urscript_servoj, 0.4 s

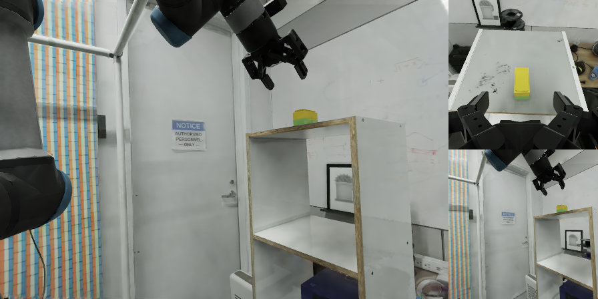R joints -216 -98 110 -142 -61 -29, 587 -120 406, 74 5 -67, 6 -100 0, 85. Camera 160 -462 235, 57 82 3, 82 -57 -4
servoj([-3.7781, -1.7034, 1.9135, -2.4853, -1.0720, -0.5142])
rq_move(1)

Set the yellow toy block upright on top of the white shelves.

halt
